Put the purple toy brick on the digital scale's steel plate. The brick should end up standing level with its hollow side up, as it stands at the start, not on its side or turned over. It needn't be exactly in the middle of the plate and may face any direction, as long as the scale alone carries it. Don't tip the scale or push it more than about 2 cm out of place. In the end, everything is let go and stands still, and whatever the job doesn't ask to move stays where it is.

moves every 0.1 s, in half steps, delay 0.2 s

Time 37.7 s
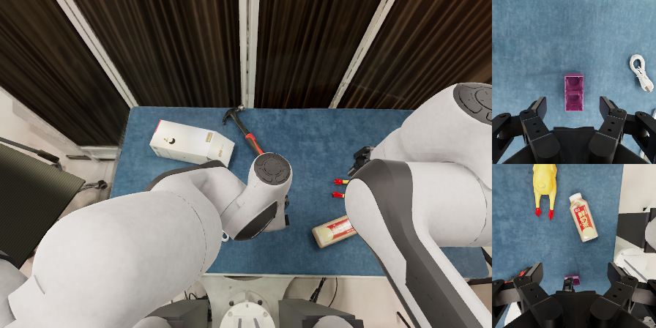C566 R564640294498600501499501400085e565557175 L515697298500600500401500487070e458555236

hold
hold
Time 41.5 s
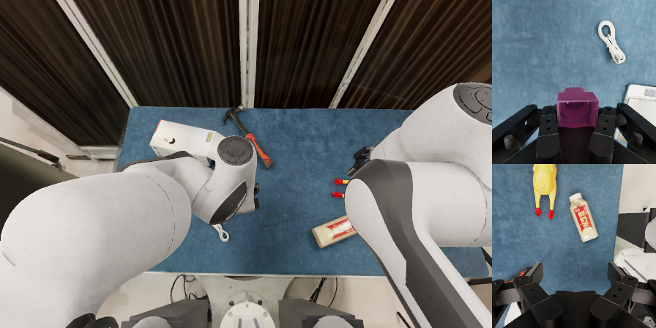C566 R564640294498600501499501400085e565557175 L496698311500600502401500486001e453555239

L404474507496504498500
L418474501
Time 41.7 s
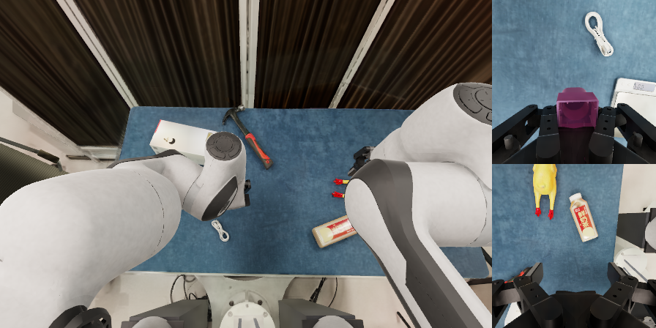C566 R564640294498600501499501400085e565557175 L490698313499600501401500486001e452555239

L416474502
L416476502
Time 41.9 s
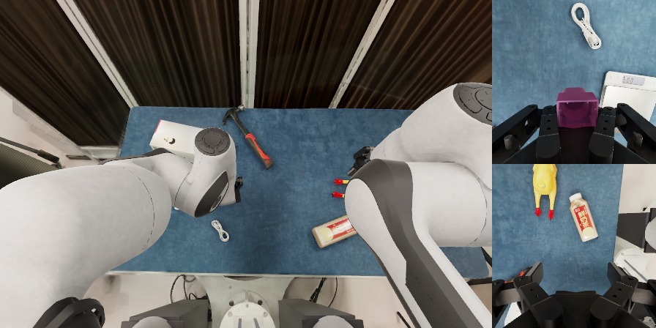C566 R564640294498600501499501400085e565557175 L484698315499600501401499486001e450555239

L414476503497504497500
L425476500
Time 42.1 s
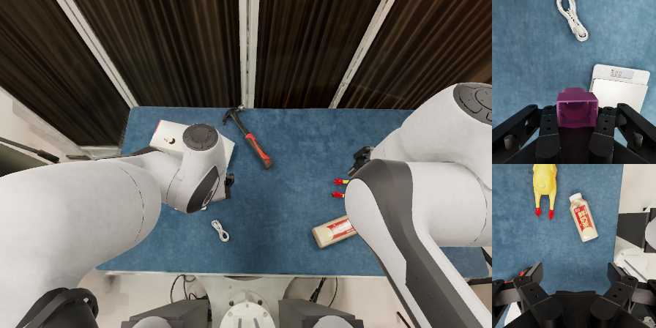C566 R564640294498600501499501400085e565557175 L478698317499600501401499486001e449555240

L433484498
L448490497497504497500
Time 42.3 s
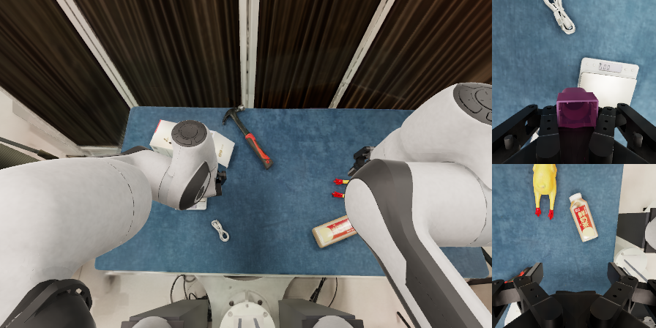C566 R564640294498600501499501400085e565557175 L472698319499600501401499486001e448555240

L458494493497504497500
L466498494497504497500
